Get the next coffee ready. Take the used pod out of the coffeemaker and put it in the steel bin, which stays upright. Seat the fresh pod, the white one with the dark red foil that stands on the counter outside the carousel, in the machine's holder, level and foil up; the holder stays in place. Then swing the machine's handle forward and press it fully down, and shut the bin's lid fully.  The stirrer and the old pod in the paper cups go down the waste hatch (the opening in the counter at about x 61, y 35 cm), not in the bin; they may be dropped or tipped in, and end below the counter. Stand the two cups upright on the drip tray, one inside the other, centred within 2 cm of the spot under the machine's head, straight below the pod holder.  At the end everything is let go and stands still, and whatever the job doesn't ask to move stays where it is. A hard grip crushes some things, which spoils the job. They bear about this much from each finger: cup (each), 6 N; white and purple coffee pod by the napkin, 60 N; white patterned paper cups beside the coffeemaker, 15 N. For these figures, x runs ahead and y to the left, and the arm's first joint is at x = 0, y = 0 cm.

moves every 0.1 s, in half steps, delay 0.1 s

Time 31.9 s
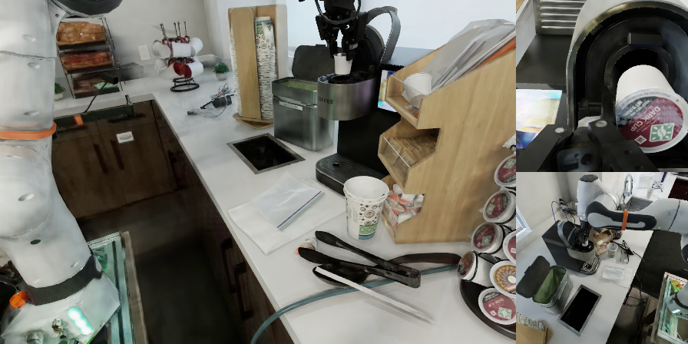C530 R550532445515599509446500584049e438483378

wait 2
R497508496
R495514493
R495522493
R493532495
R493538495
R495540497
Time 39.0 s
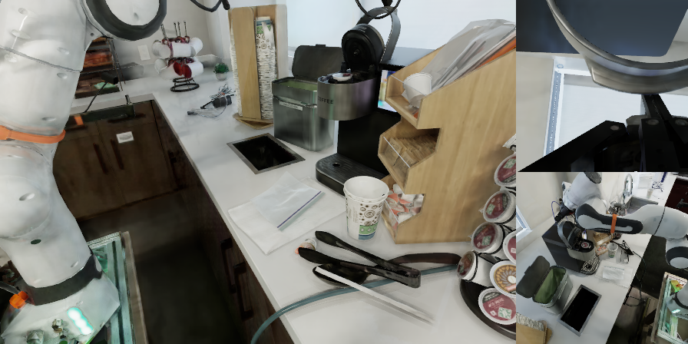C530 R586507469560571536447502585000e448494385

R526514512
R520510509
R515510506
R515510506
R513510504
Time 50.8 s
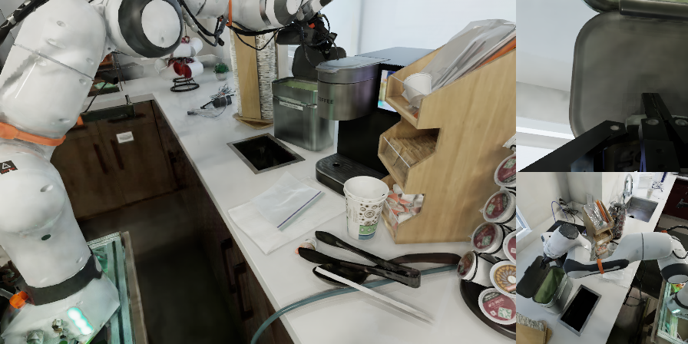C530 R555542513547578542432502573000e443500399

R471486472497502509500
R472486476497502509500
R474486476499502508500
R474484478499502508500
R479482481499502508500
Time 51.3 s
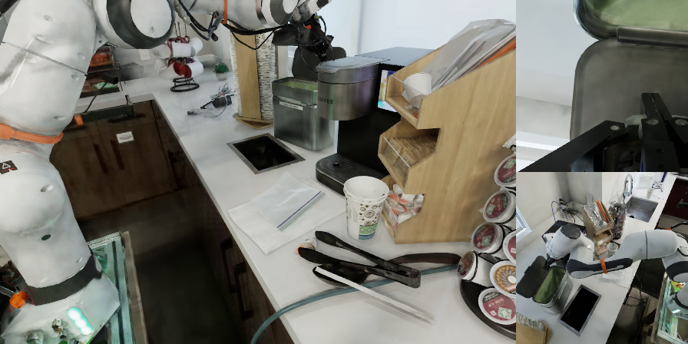C530 R551543510545580540432502573000e441496397

R483480484501502506500
R486478490
R489478492
R491476495
R493476497
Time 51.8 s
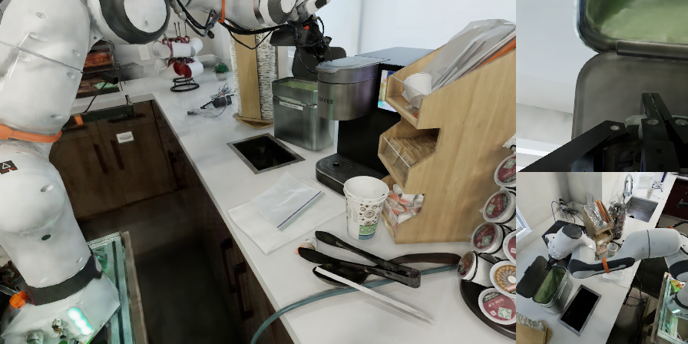C530 R550543508545581539432502573000e440494396

R495478497
R496486499
R496494501
hold
R501502504
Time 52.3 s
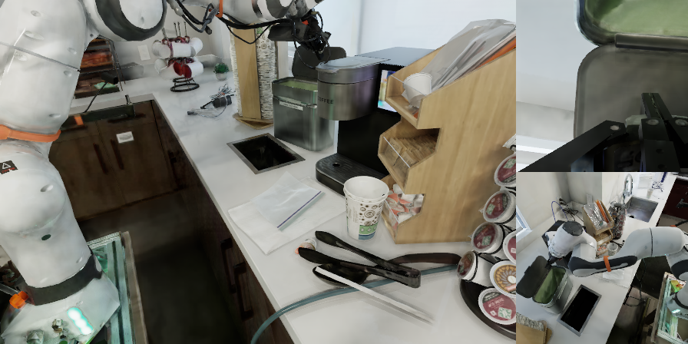C530 R549540508544581539433501574000e439493395

R502504502
R504502501
R504502501
R504502501
R504502501
R504502501
R505502503
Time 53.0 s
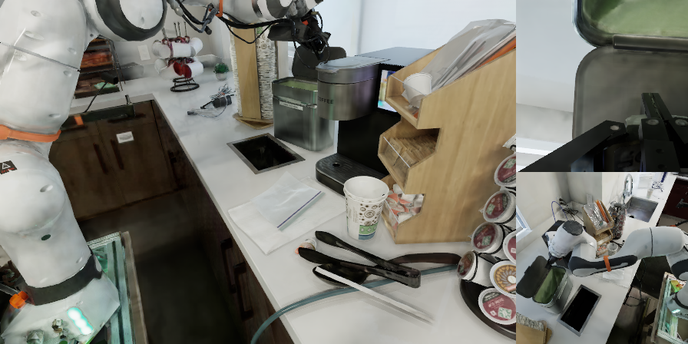C530 R549540507543581539433500574000e439493395

R503502504
R503502504
R503500504
R503498504
R504496501
R502496502
R510472511505500493500
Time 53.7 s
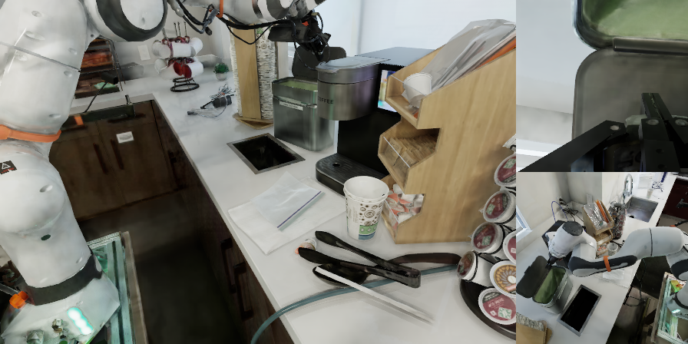C530 R549541508543581539433500574000e439493395

R515450520508500489500
R525426532516500483500
R533414541519500479500
R547428551521500476500
R558446558519500477500
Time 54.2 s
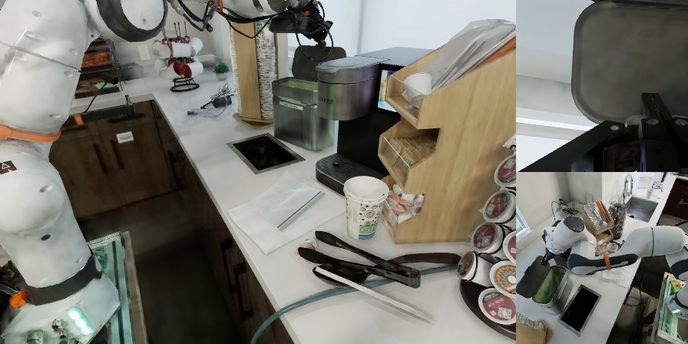C530 R552529512549574546432499574000e441495396

R567476562517500477500
R571496566515500479500
R570514560513502482500
R565524552511502482500
R553530542508502485500
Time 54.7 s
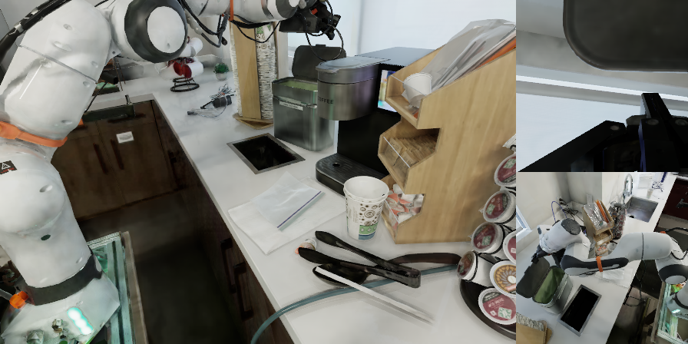C530 R562528521555565552432498573000e446505402

R542532534506500487500
R528528526502500489500
R521524519503500491500
R514516514501500492500
R510512511501500494500
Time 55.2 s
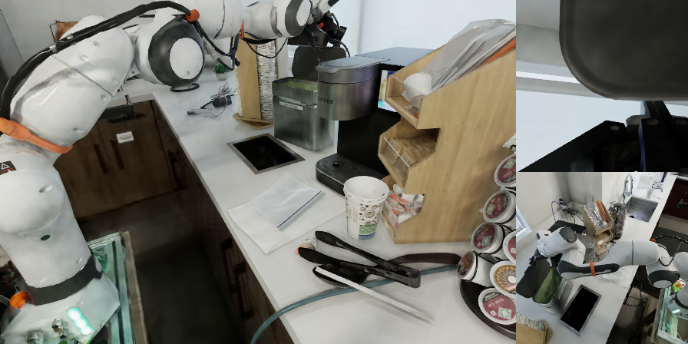C530 R567535524557562554432498573000e450515406

R507504507499502494500
R503502506
R494504499494500499500
R484508490491500506500
R477512483485500508500
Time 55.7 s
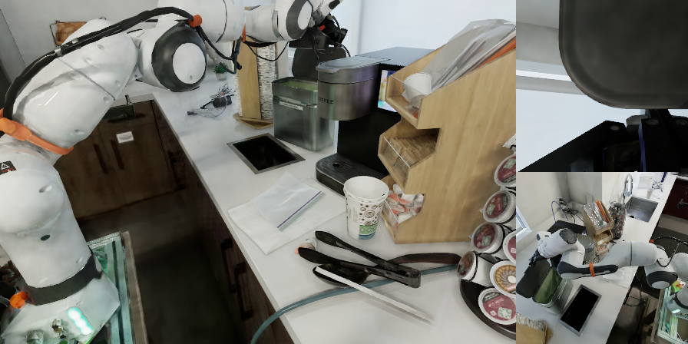C530 R568536525557561554432498573000e450517406

R468516477482500513500
R457518470479500518500
R448522466479500520500
R441522461479500518500
R436522457480500517500
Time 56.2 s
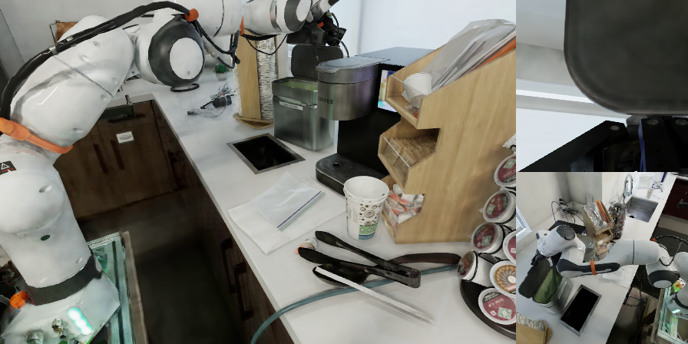C530 R564537521553569549432499574000e449513405

R429522451480500517500
R427526449480500517500
R427528449482500515500
R440526457486500512500
R445526460487500510500
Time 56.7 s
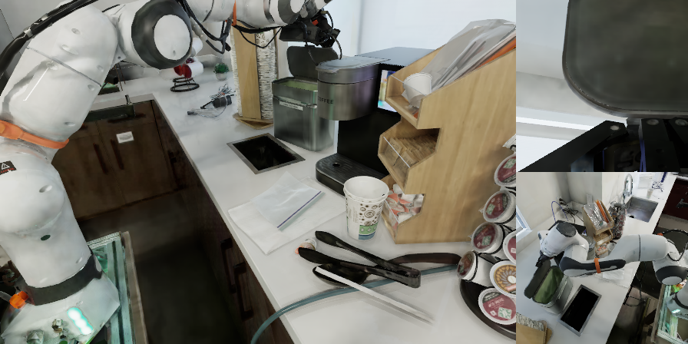C530 R557539516548576545432499573000e446504401

R449524462489502508500
R452522465491502508500
R454522467491502508500
R458520468493502507500
R461518470493502505500
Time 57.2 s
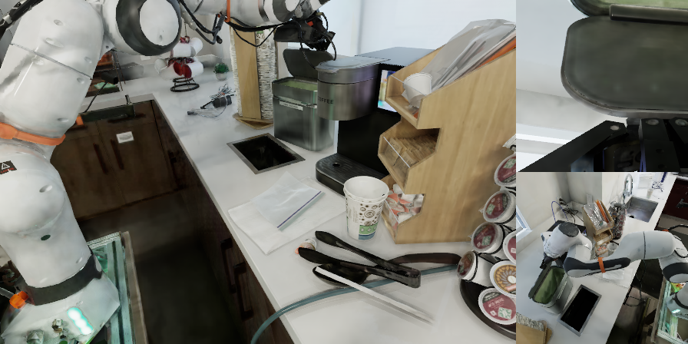C530 R553541513545579542432500573000e443499399

R461516470493502505500
R465514473495502505500
R470510476494502503500
R475508482
R479506483
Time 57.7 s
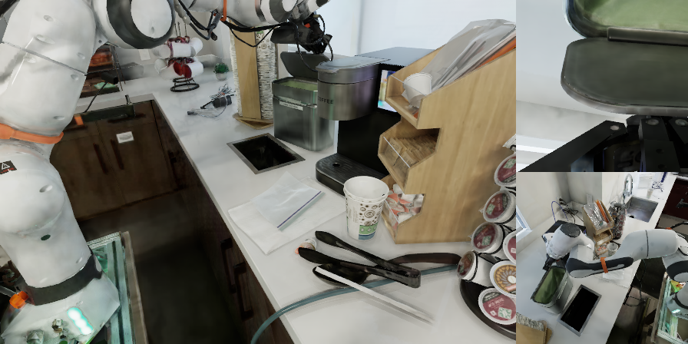C530 R550542511543580541431500573000e441496397

R481502485
R482500487
R484500486
R488504488
R494508491
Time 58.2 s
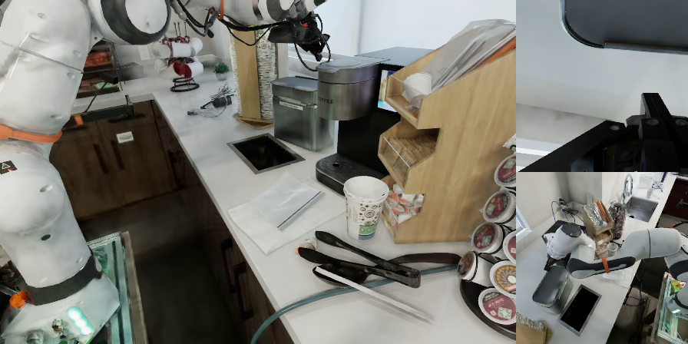C530 R547542510543581540431500573000e440494396

R501508494
R506506499
R506502501
R507500503
R505498505
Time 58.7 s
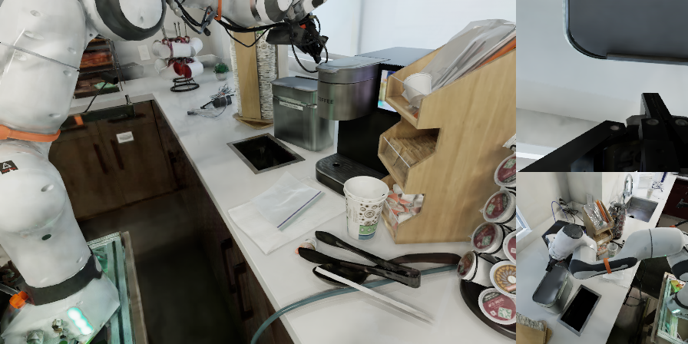C530 R547543508543581539432501574000e439493395

R503498506
R503498506
R503498506
R505498503
R505498503
R505498503
R505498503
R505500503
R505502503
R503504504
R502504502
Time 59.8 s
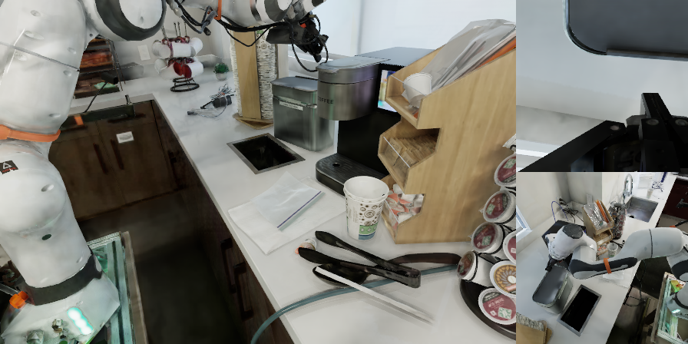C530 R547542509544581539432501574000e439493396

hold
hold
hold
hold
hold
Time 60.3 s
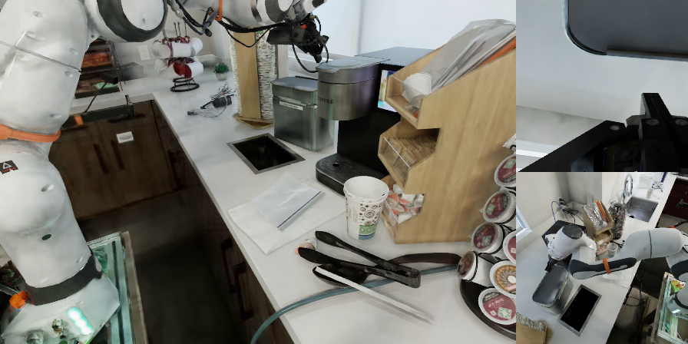C530 R548543509544581539432501574000e439493396

R483504482500506502540
R466508467499514504540
R445514446497520505540
R426516429497524507540
R412514417497526507540
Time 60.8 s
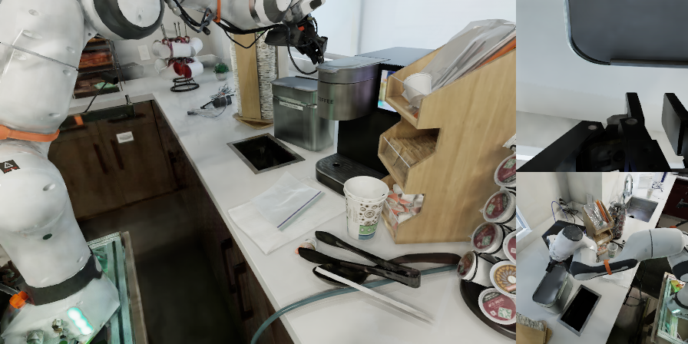C530 R545545506546582535438501579029e436491394

R404514406497526507540
R405518398497526507540
R404522396499528508540
R408526393499528508534
R412528393499528506526
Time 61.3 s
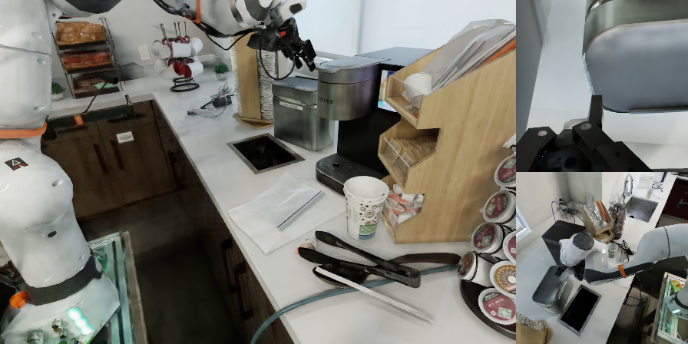C530 R534547493548584525453501589072e427481387

R418530392499526506517
R422532391501526506508
R428534390501526506500
R434536389501526504500
R440538390501526504500
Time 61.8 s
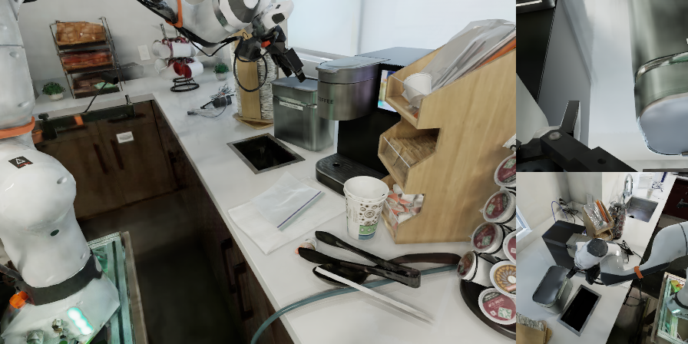C530 R525553475550585513472502596088e419474377

R446540389503524504500
R452540390503524504500
R458540391503522504500
R467540394502522502500
R473540397504522501500
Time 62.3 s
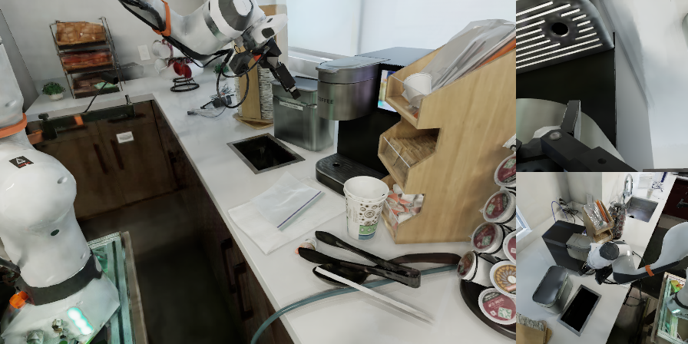C530 R523559459551586504487503599088e415471370

R480542398504520499500
R484542399504520499500
R486542399504520499500
R488542401504520499500
R488540403506520499500
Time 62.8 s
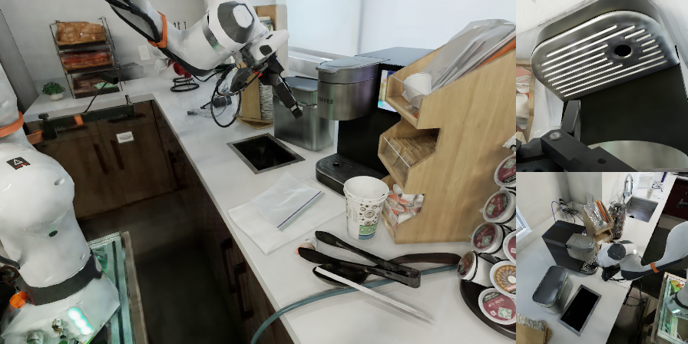C530 R525568440552585495504503600088e413470365

R488540403506520499500
R488540403506520499500
R487540405504518499500
R487540405504518499500
R487540407506518501500
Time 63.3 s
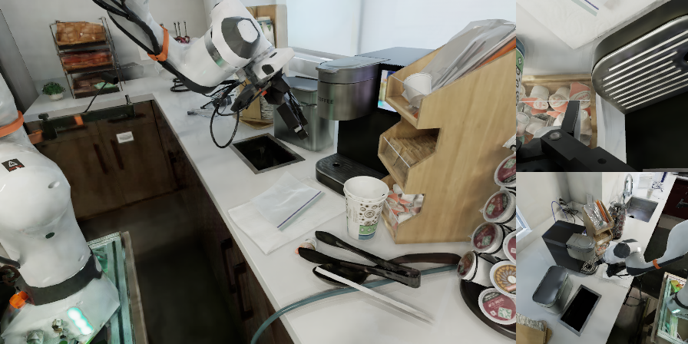C530 R527575425552585489517503599088e413469362

R487540409506520499500
R489540409506520499500
R492544412504520499500
R494548414504520499500
R501552419504520497500
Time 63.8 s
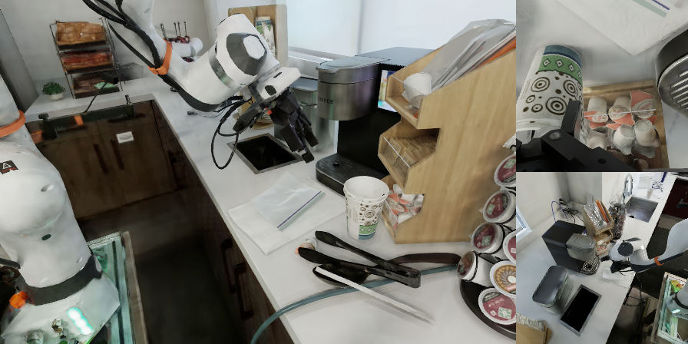C530 R530582408551584481531503595088e414469360

R508560424504520497500
R502548451504514499500
R506550461504512499500
R507546467504512497500
R511544468502510498500
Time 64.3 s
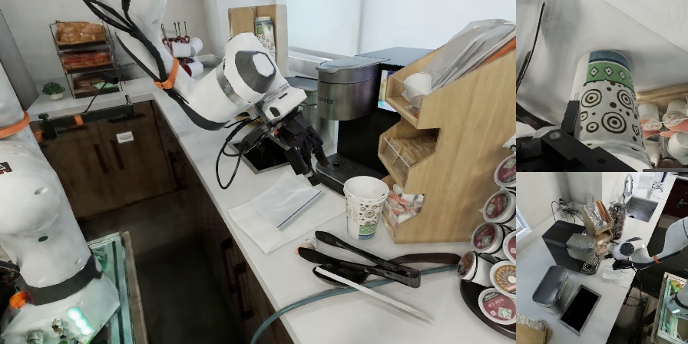C530 R532590397550583476541502591088e418470361

R508534476502508498500
R509530482502506498500
R510526486504506497500
R510526488
R510524488504504499500
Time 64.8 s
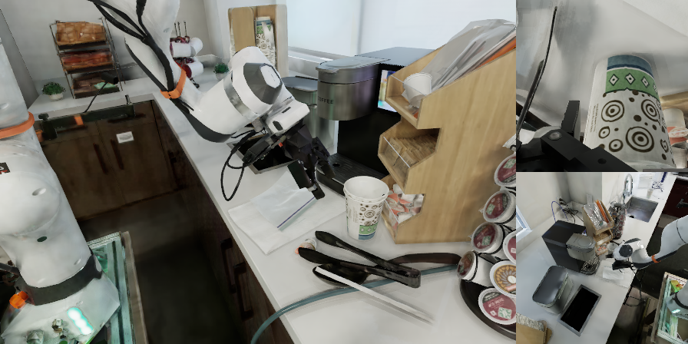C530 R535595392550582472547502588088e421472363

R510522488
R509520491502502500500
R507520491502502498500
R507520493502504498500
R503516495
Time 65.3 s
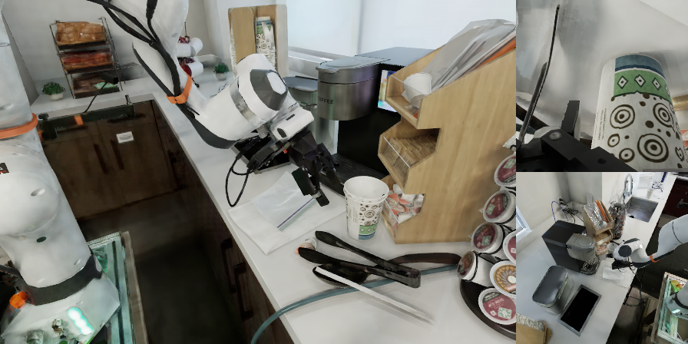C530 R537597390550581470549502587088e424473365

R502512500
R500508500
R498506500
R496506501
R494506501
